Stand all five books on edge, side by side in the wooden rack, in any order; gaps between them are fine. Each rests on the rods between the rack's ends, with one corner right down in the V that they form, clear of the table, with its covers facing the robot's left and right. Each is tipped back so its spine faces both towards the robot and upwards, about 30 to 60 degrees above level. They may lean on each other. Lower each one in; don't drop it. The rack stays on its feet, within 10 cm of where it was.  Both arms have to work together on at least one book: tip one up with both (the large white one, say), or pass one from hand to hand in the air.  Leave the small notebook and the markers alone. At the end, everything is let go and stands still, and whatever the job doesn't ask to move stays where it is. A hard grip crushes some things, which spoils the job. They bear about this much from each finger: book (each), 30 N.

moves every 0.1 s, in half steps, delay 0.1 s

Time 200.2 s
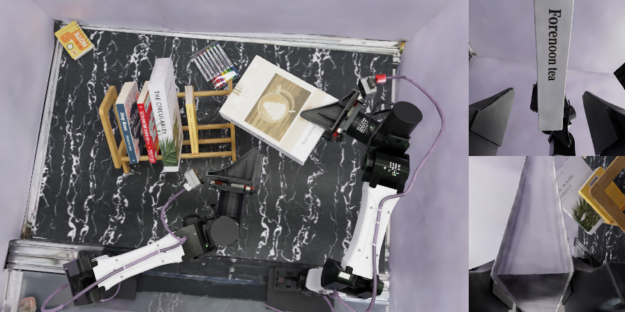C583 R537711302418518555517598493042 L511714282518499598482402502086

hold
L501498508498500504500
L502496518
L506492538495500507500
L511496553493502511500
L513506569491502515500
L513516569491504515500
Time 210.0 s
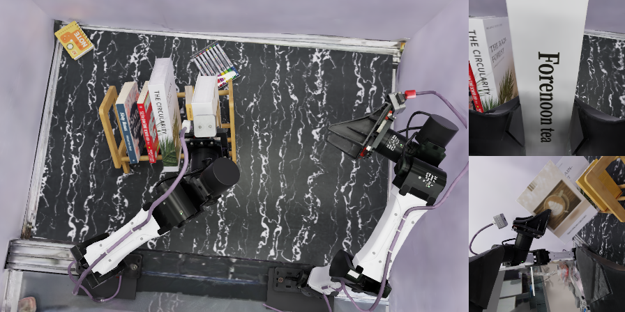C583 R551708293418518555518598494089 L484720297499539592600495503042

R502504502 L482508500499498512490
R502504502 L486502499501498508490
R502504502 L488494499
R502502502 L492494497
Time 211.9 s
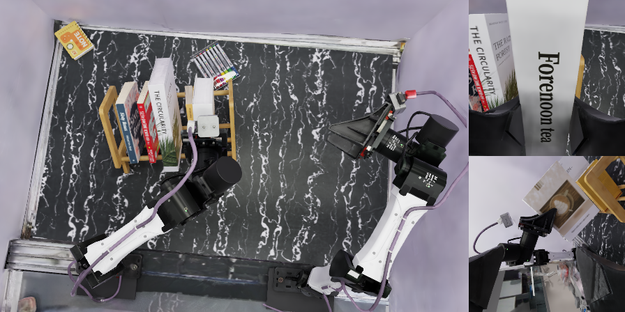C583 R551708293418518555518598494089 L483727298495540591600503504042

L514546537507500493490
L508542541507500491490
L506536544509502489490
L508536541509504489490
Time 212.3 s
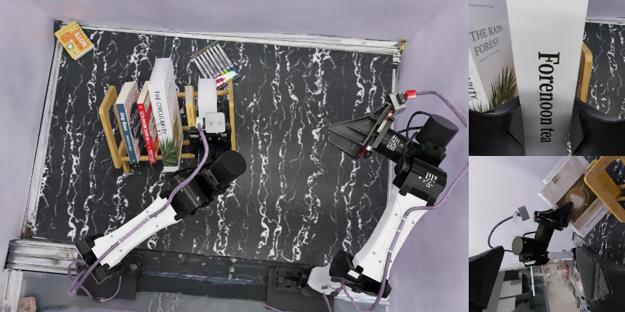C583 R551708293419518555518598494089 L484740303492540591600506506042

L510538539507506489490
L513534535507506489490
L515530531505506489490
L516516521505506489490
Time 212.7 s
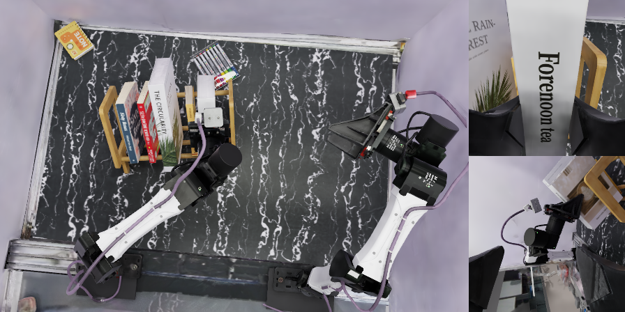C583 R551708293419518555518598494089 L482749308492539592600505507042

L515516515503506492490
L515520509503506494490
L513520505502506496490
L511520505500506496490
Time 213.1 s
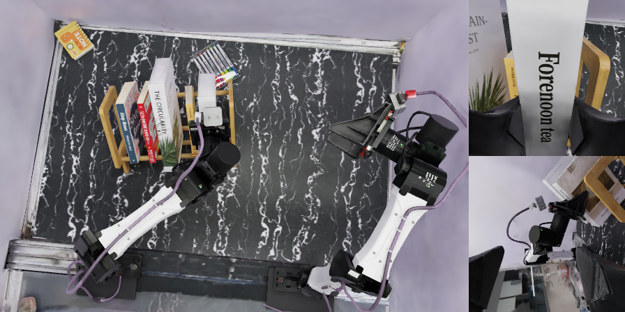C583 R551708293419518555518598494089 L483753309493538592600503506042

L511514505502506496490
L511514505502506496490
L508518503
L508512503500504496490
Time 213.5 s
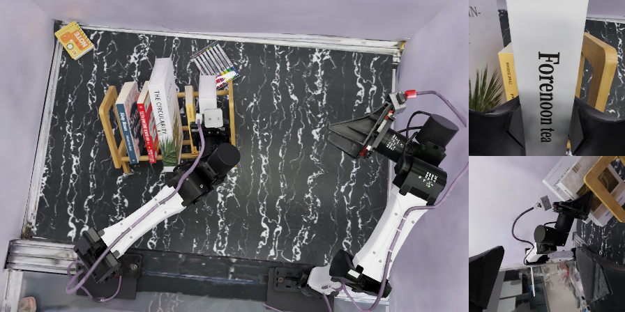C583 R551708293419518555518598493089 L483756310493538592600503506042

L510510503500504496490
L510508503500504496490
L508512503
L508512503
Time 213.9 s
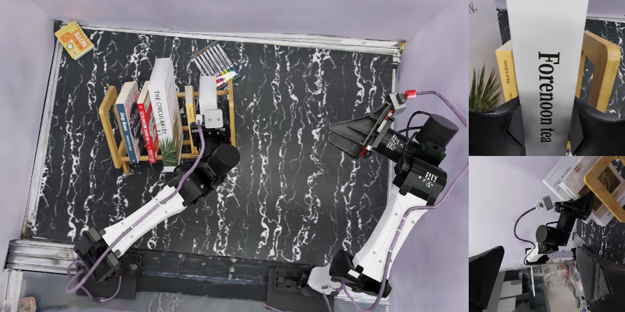C583 R551708293419518555518598493089 L483758310494537592600503506042

L508510503
L508506503
L508506501
L508506501
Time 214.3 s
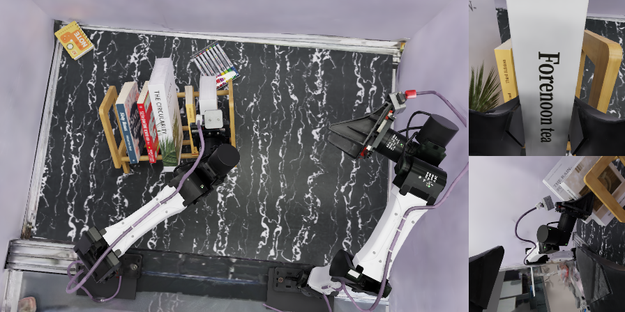C583 R551708293419518555518598493089 L483758310494537593600502506042

L508506501
L506506501
L504506502
L502506502
L502504500
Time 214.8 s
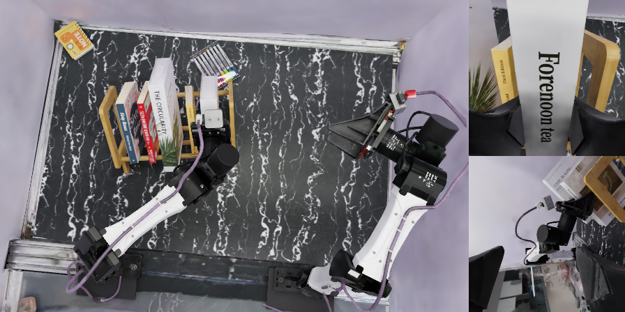C583 R551708293419518555518598493089 L484758310495538593600501505042

L502504500
hold
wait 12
L500502500500500500514
L500502500500500500514
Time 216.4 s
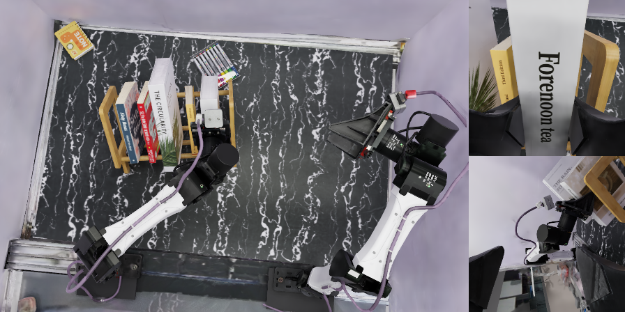C583 R551708293419518555518598494089 L484758310496538593600501504042

L500502500500500500513
hold
hold
hold
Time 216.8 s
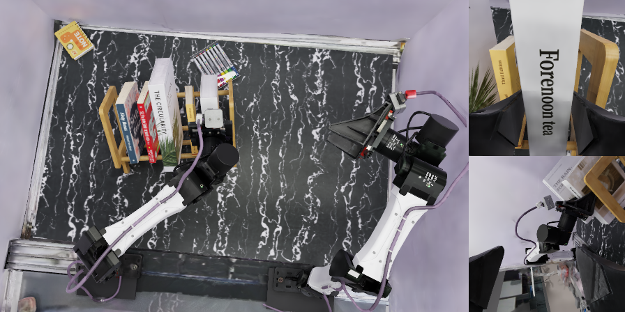C583 R551708293419518555518598494089 L484759310496538592600501504054

hold
L500502498
hold
L500494482
L501488466
L501476442
L496460418
L491452423
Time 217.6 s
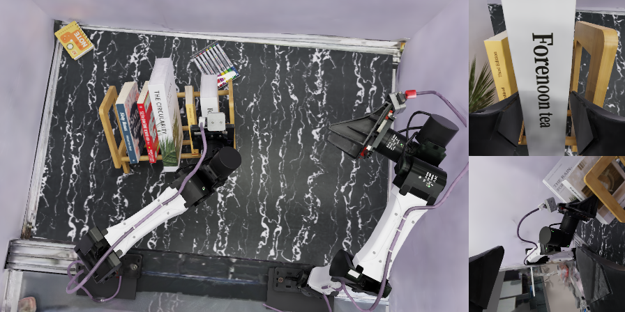C583 R551708293419518555518598494089 L486761306496539592600503502054

L471436422504494496506
L455434424505492493506
L451446430504490498505
L439446431504490498507
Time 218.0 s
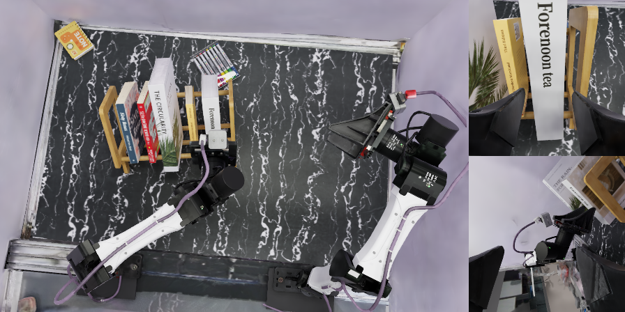C583 R551708293419518555518598494089 L485755295498539592600503501060

L433448432502492498507
L421454433502492500500
L420450437502492498506
L429454446504492498506
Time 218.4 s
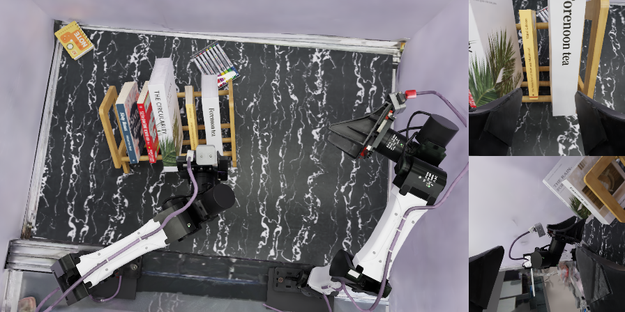C583 R551708293419518555518598494089 L479750286498539592600502501067

L437464454502492500500
L444474461502492502500
L453480466500494502500
L457482472502494502500
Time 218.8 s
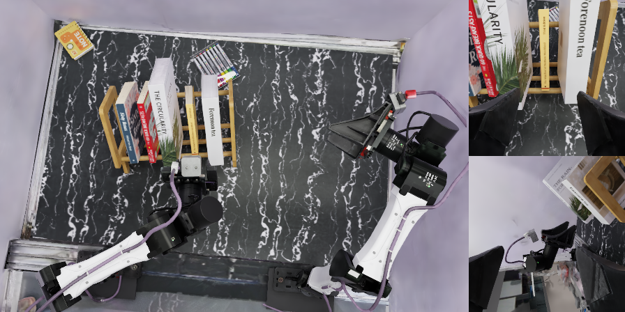C583 R551708293419518555518598494089 L473745280498538592600501502072

L460480476502494500500
L464480477502494500500
L464480479502494500500
L464480479502494500500
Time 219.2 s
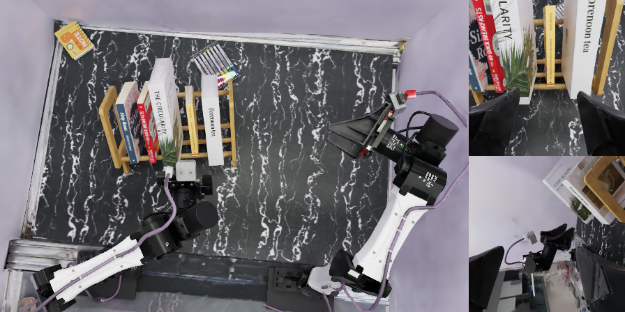C583 R551708293419518555518598494089 L470744278498539592600501502072

L464480477504494500500
L466482481504494500500
L470484485504494500500
L475484490502492500500
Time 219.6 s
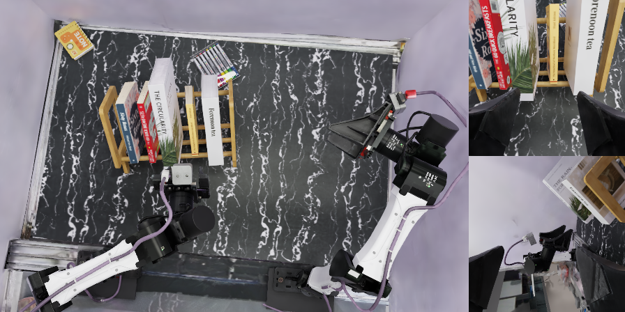C583 R551708293419518555518598494089 L468743276498539592600501502072

L477486492502494500500
L479486492502494500500
L481484494504494500500
L483484494504494500500
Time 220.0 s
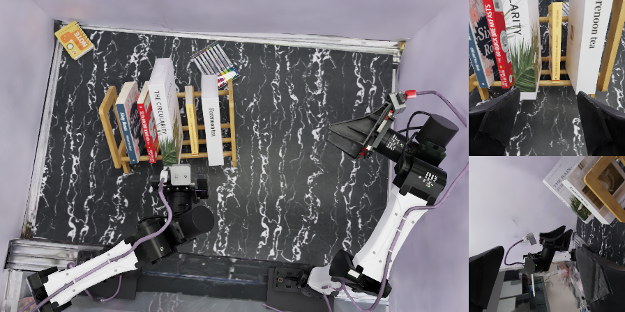C583 R551708293419518555518598494089 L467744275497539592600502503072

L487484495
L492486499
L498490500
L502492502
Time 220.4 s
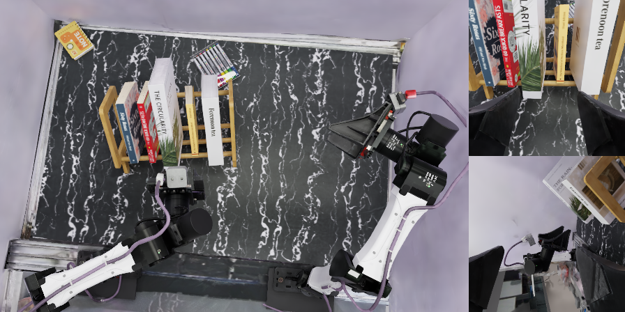C583 R551708293419518555518598494089 L465742275495538592600503505072

L504494502
L504494502
L504498502
hold
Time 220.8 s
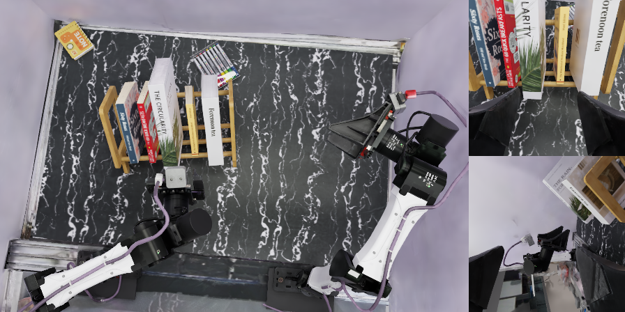C583 R551708293419518555518598494089 L465742275495537593600502505072

hold
hold
hold
hold
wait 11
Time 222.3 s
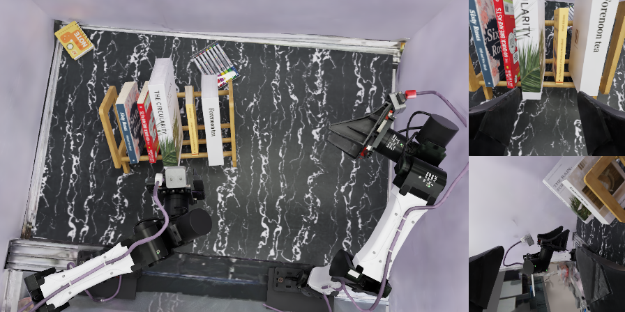C583 R551708293419518555518598494089 L465741275495537593600501505072

hold
hold
hold
hold
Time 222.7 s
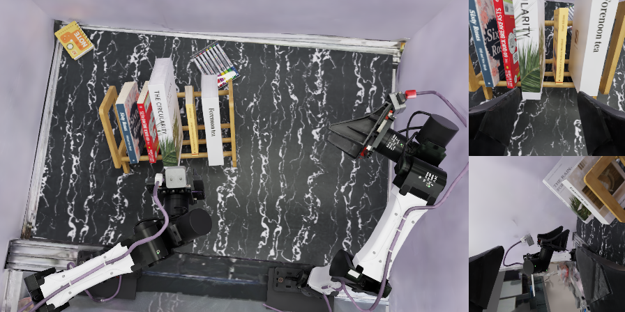C583 R551708293419518555518598494089 L465741275495537593600501505072

done
